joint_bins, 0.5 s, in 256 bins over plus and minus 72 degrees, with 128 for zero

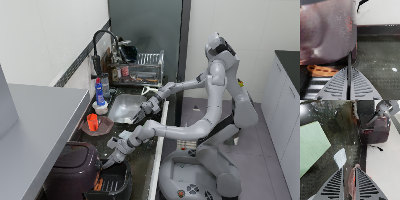R joints -57 -17 -15 -96 -76 30 18, 530 47 78, 62 69 -39, 30 26 92, 34. L joints 47 56 1 -93 -61 50 12, 609 522 102, 67 13 -73, 10 -99 -8, 7. Camera 173 1565 1327, 13 -82 -56, -99 -15 0

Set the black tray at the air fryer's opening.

100 134 148 89 150 110 150 74 116 125 137 137 133 127 124 0
